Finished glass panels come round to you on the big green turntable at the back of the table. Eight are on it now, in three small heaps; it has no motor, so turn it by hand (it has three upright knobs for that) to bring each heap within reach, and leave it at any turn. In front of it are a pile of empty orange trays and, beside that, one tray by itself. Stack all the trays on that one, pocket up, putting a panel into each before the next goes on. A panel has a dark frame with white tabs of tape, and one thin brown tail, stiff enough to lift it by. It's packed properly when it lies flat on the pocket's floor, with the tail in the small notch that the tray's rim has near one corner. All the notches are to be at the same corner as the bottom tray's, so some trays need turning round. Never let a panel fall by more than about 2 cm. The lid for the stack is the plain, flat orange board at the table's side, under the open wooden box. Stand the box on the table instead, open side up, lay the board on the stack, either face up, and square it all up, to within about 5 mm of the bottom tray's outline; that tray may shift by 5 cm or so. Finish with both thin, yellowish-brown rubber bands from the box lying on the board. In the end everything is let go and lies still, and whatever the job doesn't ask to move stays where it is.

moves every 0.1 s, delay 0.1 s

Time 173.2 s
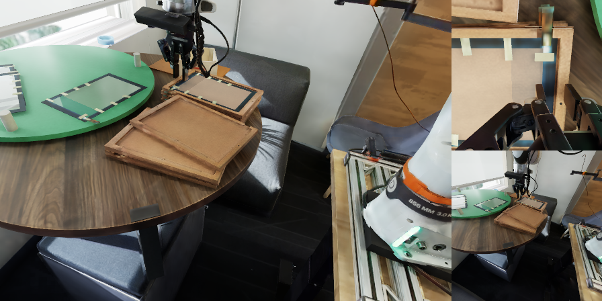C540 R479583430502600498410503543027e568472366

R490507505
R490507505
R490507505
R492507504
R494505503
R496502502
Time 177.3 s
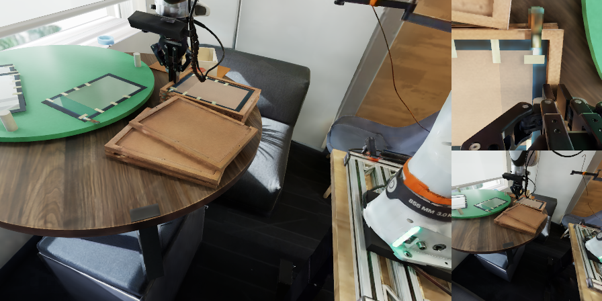C540 R474585428500600500407500536012e566473365

R502500492
R503500492
R503500493
R504500494
R504500496
R504500497
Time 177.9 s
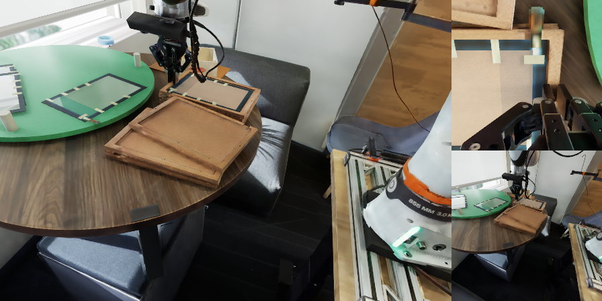C540 R474585426501600500406501534012e566473365

R503500498
R503500499
R502500500
hold
hold
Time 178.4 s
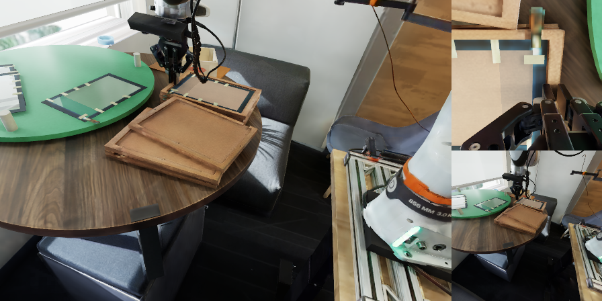C540 R475585426501600500406501534012e567472365

hold
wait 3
R499498502
R499495502
R499493501
R499491501
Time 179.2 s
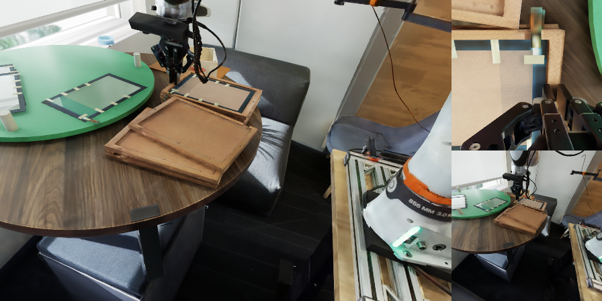C540 R475585426501600500406501535012e567472365

R502491502500502500490
R505491504
R509491506500504500490
R512491507500504500490
R514491507500505500490
R515491508500504501490
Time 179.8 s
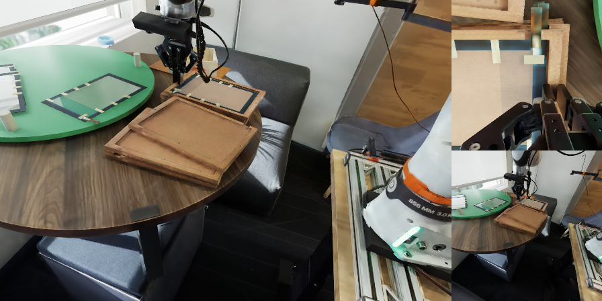C540 R479585427501600499408502540012e569470365

R515491507501504501490
R514491506501503501490
R509491505
R508491504501502501490
R508491504
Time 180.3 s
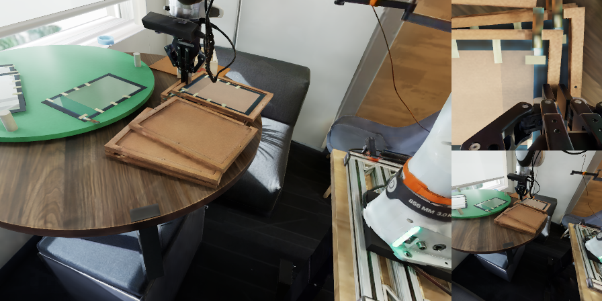C540 R484585428502600499410502544012e571469365

R507491505
R504492504
R501493504
R499495504
R498496505
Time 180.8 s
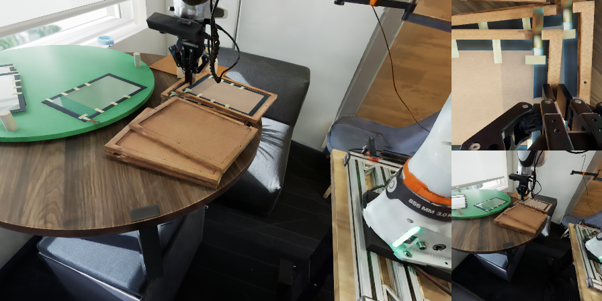C540 R486585428502600499411502545012e572468364

R497498505
R497499505
R497499505
R497499505
R497499505
R497499505
R497499505
R497499505
R497499504
R497499503
R497499502
R497499502
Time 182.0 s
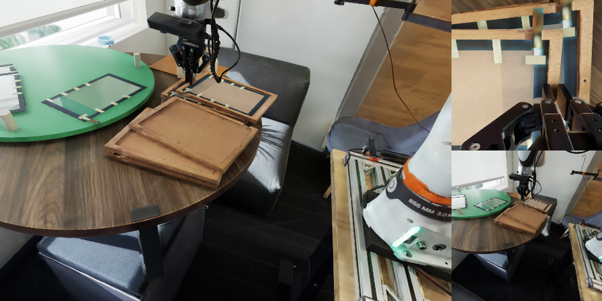C540 R486585429501600499411501546012e572468364

R497499502
R497499502
R497499501
R498499501
R498499501
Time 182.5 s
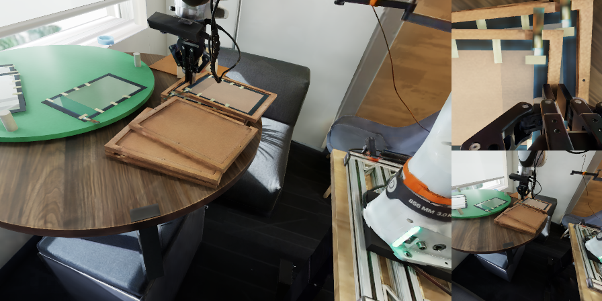C540 R486585429500600500410500545012e572468364

hold
hold
hold
hold
hold
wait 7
